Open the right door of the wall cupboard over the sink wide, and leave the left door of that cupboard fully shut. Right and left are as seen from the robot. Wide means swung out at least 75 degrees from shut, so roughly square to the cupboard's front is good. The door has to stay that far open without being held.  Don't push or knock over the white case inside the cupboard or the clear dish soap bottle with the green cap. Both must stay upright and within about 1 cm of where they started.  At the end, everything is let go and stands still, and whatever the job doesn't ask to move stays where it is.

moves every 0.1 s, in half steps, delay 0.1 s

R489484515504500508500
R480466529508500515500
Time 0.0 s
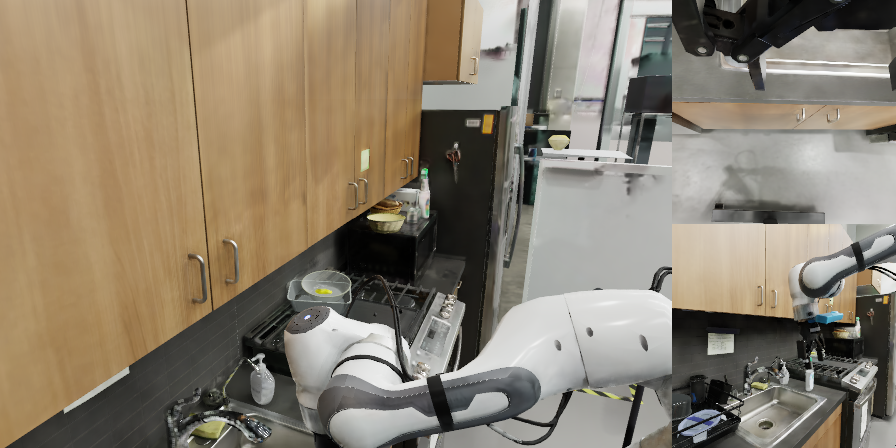C516 R506665397519598505458513410089e606581356

R461436554514502528494
R450410578520502541494
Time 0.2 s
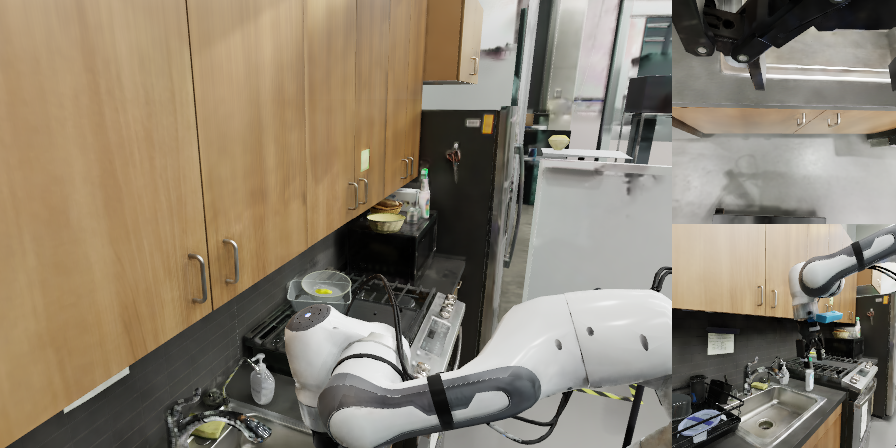C516 R504664398516598506457513410089e606581356

R445394593525502546491
R445386600526502549500
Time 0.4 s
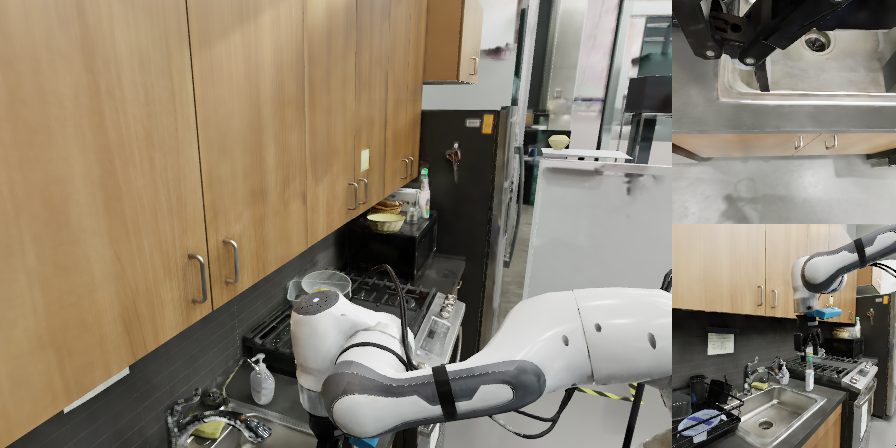C516 R499658403507599510455512412083e607581355

R446386598526500547493
R446388598528500548500
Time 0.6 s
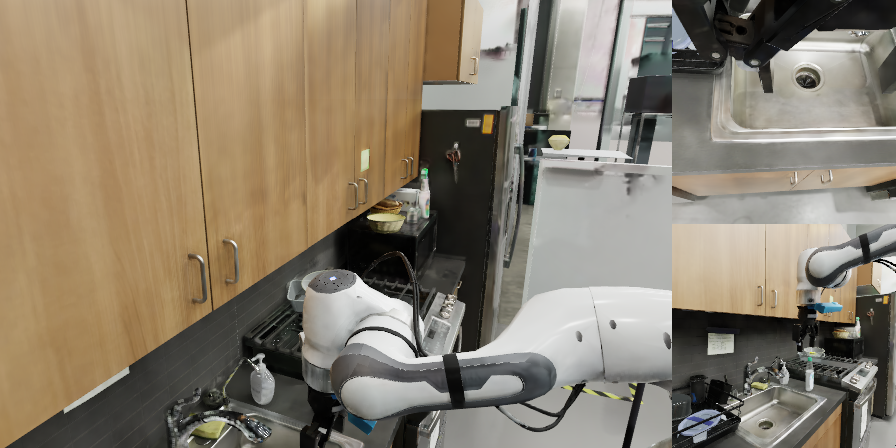C516 R494650410494599516452511413078e610583354

R446390598528500548493
R446392598529500546495
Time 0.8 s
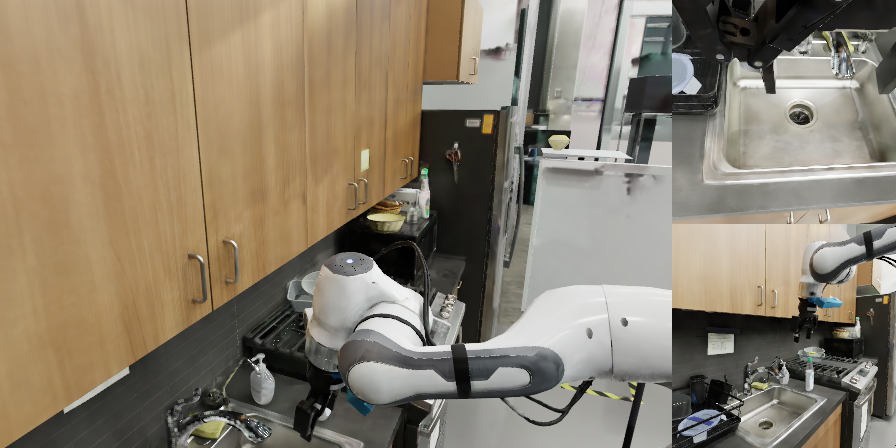C516 R489642416482596522450510414075e611583353

R448390599527500545493
R447390600527500545500
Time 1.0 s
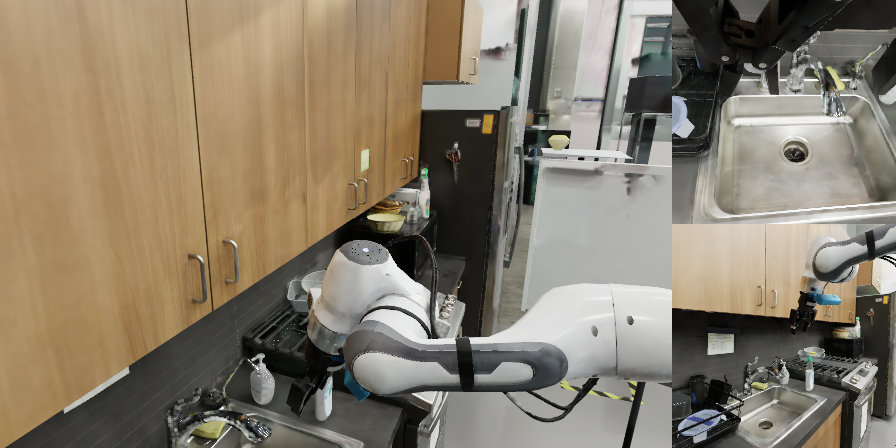C516 R485634423471591528448509415070e612584353

R447390600527500545493
R445390600530500544500
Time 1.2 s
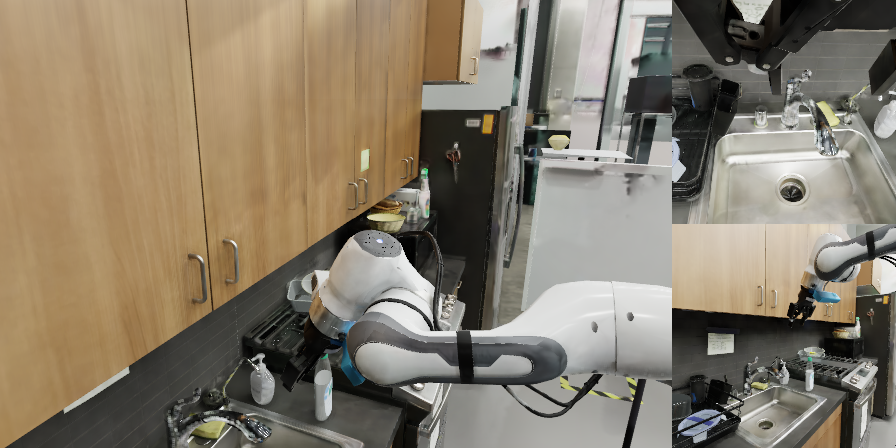C516 R480627429460585533446507416066e612584352

R443392599528500543493
R441392600528502543500
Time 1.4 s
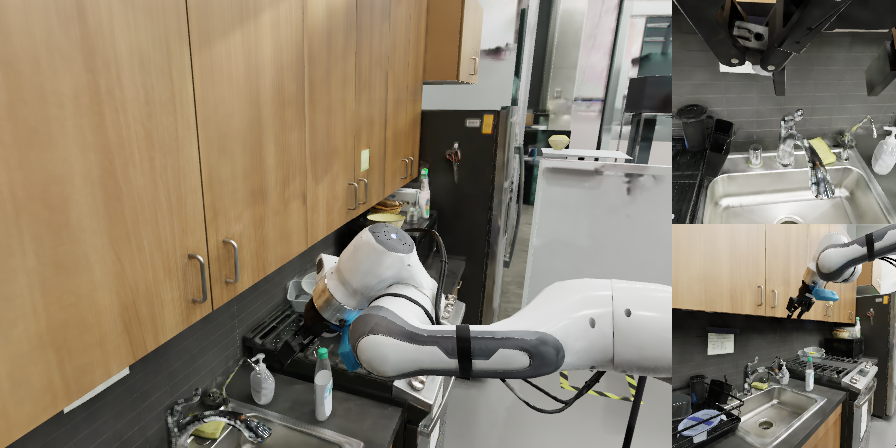C516 R476618436450577538445505417062e612584353

R438394602528502543493
R438394604528502541500
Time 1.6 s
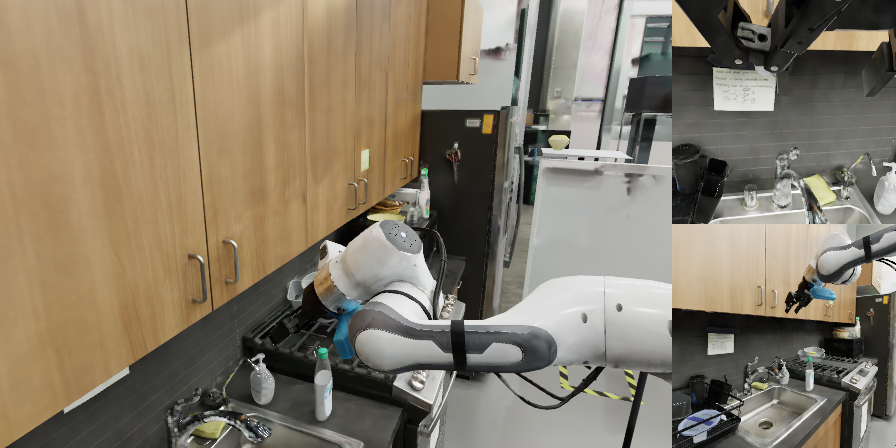C516 R472610442441568543444503417058e611583354

R436394603528502541493
R435392605528502541500
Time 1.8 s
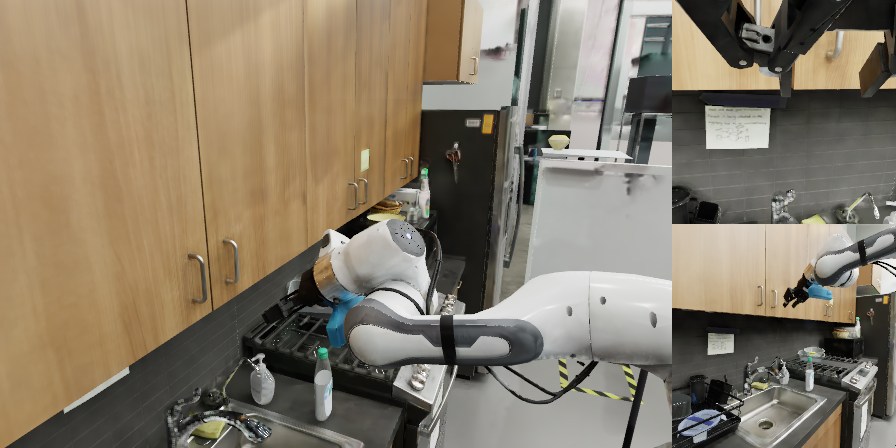C516 R467603448434558547443501418054e608581356

R441404594526502536494
R449416584523502531500
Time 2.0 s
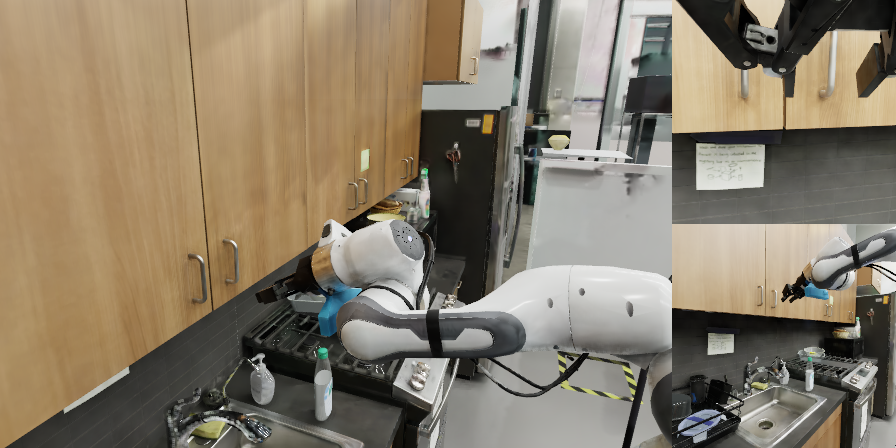C516 R463595455428547551442499419050e604580359

R463444559517502518500
R477466539511500510500
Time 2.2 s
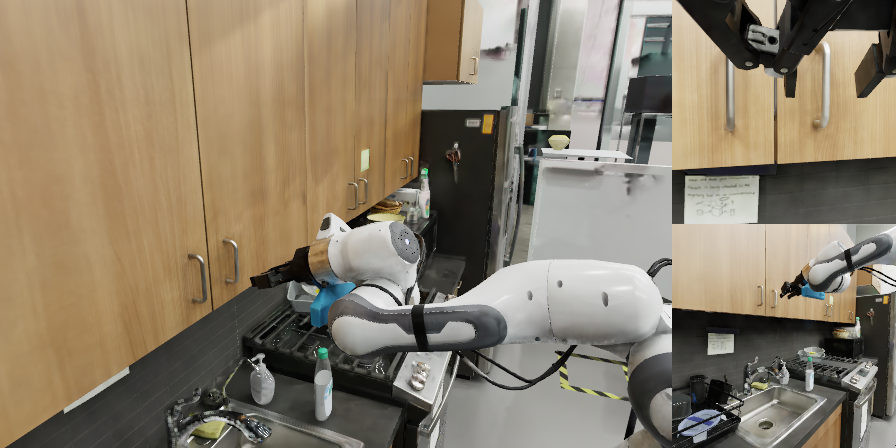C516 R460590460425539554441498419048e600578362

R489478521508500503500
R497484514506500502500
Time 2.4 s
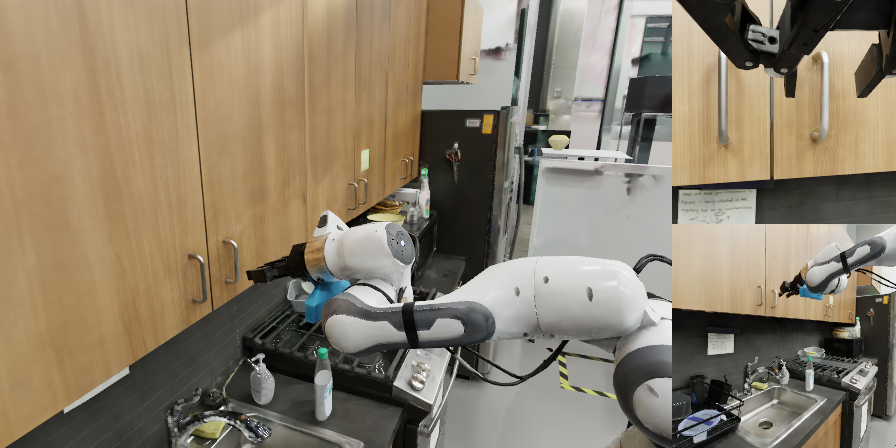C516 R458589462424536554441498419048e598578363

R501486511506500500500
R501488511
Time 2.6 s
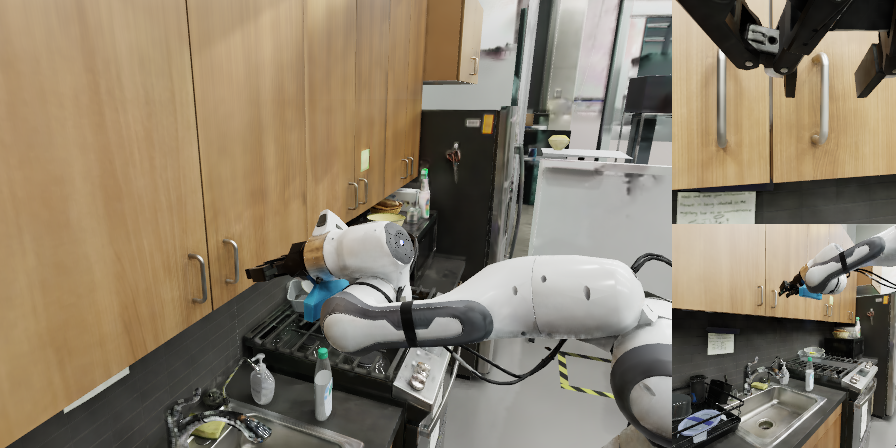C516 R458588462424536554441498419048e597578363

R501492511
R501494509
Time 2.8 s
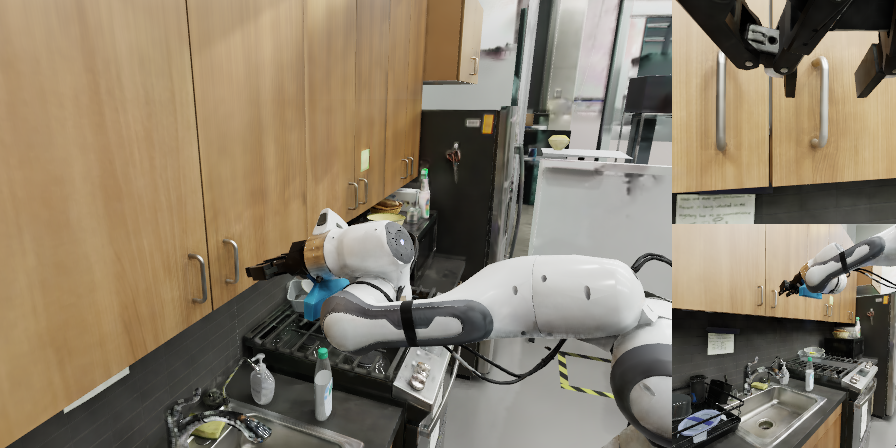C516 R458587463424535555441499419048e597578363

R500498506
hold
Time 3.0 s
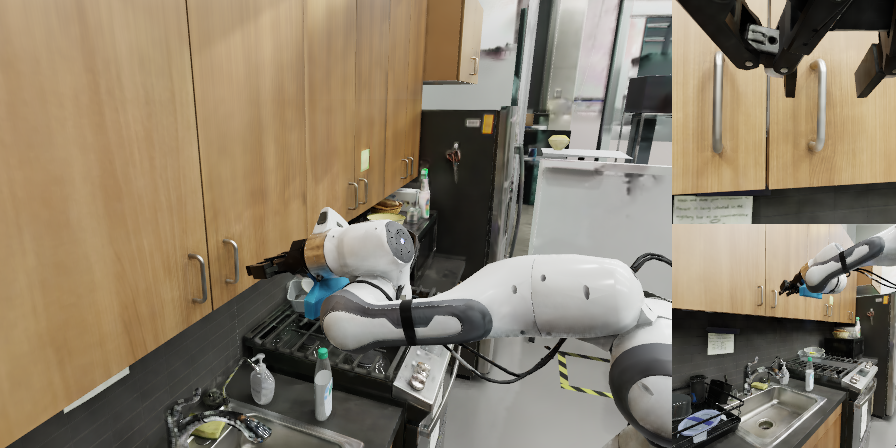C516 R458586463424535555441500419048e597577363

hold
hold
